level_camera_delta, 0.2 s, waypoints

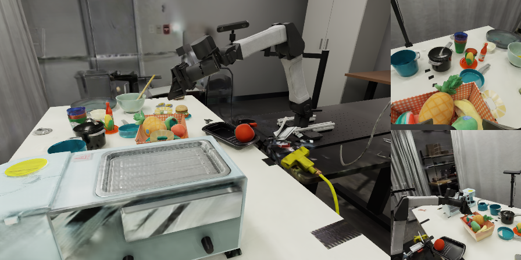R -80 226 849, -88 42 22, 22 -4 97, 73. Camera 441, 0 40 92, 100 0 0

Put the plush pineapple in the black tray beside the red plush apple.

R466521500501512504500
